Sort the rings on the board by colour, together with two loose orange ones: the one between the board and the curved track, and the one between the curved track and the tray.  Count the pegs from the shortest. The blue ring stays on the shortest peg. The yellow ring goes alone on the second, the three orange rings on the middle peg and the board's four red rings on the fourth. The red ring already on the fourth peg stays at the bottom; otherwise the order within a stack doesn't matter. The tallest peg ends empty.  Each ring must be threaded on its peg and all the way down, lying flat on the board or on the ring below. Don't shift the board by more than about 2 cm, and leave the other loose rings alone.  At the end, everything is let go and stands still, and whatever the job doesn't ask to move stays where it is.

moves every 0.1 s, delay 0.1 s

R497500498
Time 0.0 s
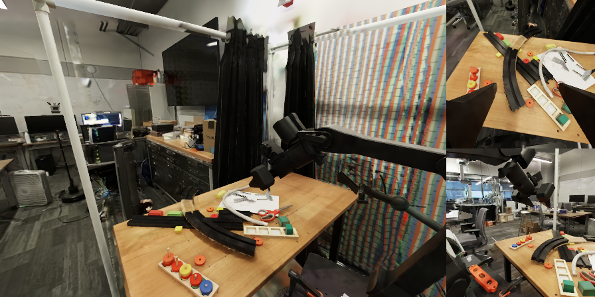C514 R527560389448566554570497571087

R494500496
R486504492498500499500
R480507489497500498500
R473518485497500497494
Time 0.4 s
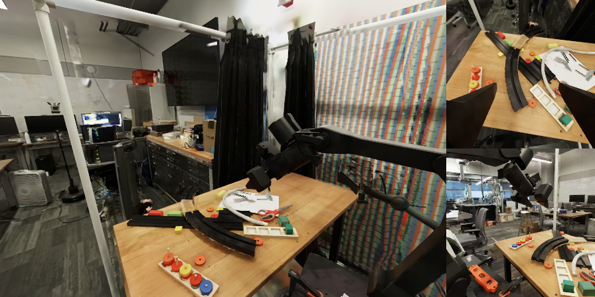C514 R523561387449568553570497571087

R468526483497500497494
R463538480495500497495
R460543478495500497500
R457550475495499496494
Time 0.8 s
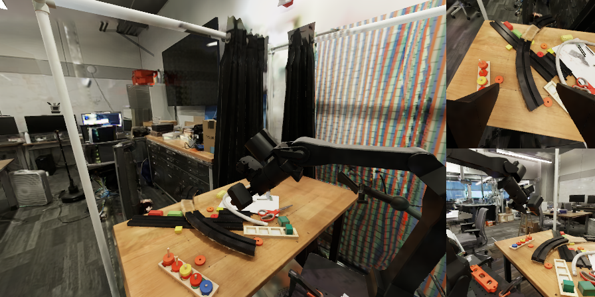C514 R510573379452573549570497572077

R455552475495500496500
R456553476495500496493
R457553477495500497500
R461551478496500497495
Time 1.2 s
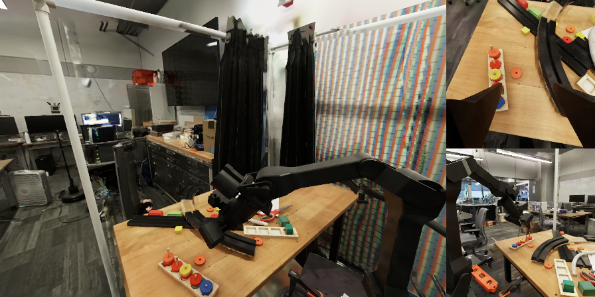C514 R492595369456579544569498572069

R463547480496500497500
R469538484497500498500
R475533487497500498500
R483521491
